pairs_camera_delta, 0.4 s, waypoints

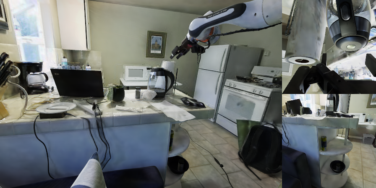R 241 -263 991, -49 51 71, -76 15 -63, 70. Camera 337, 5 -96 -28

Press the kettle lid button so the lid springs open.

position x=-33 y=+2 z=+20 rotation rx=+0.0 ry=-0.6 rz=-0.2 grip=-45
